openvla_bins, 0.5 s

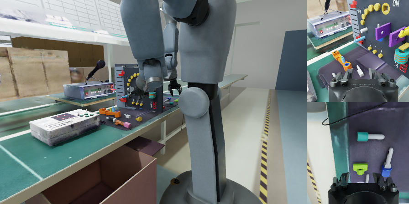R 182 -46 1263, 25 74 63, -86 -13 50, 60. L -101 -15 818, -34 33 88, 94 5 35, 41. Camera 309, 0 -97 -24

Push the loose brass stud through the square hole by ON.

128 128 128 128 128 128 151 149 163 133 141 87 112 104
